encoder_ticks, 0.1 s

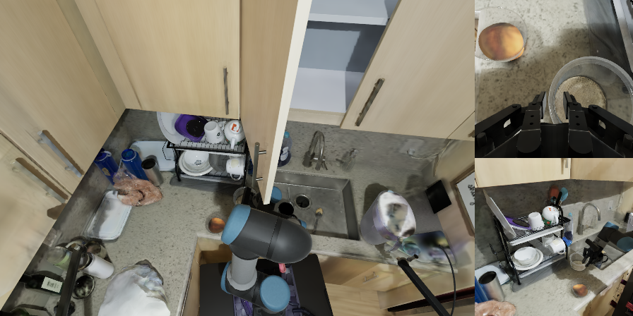R joints -197 -82 142 -152 -61 -98, 423 134 82, 17 45 -88, 98 -17 10, 25. Camera -156 133 1300, 60 4 -80, 6 -100 0
-196,1114,3661,323,1351,929,25

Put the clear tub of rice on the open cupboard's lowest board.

-187,1131,3666,297,1349,938,23
